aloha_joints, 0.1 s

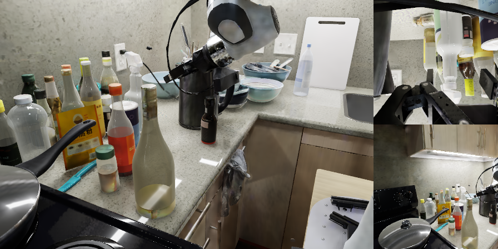R joints 12 5 -38 -133 125 154 -134, 584 -246 212, 86 -5 -52, 6 100 2, 64. Camera 159 469 422, 43 -81 -41, -88 -47 0
[0.218, 0.091, -0.655, -2.314, 2.184, 2.696, -2.342, 0.72]

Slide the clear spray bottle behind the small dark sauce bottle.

[0.245, 0.215, -0.635, -2.207, 2.356, 2.724, -2.401, 0.72]
